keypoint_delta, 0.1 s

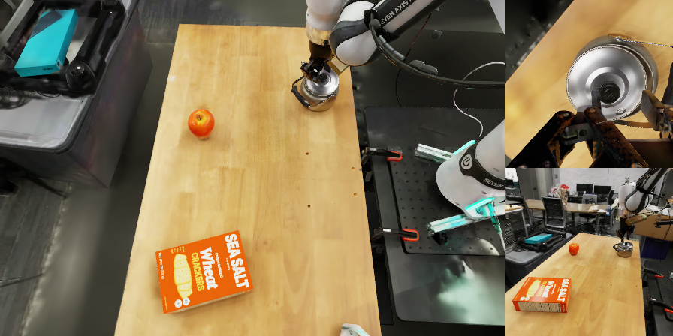R 191 688 636, 15 98 14, -73 20 -66, 41. Camera 809, 0 90 45, 100 0 0

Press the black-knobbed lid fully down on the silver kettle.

R502511505504498508497501503
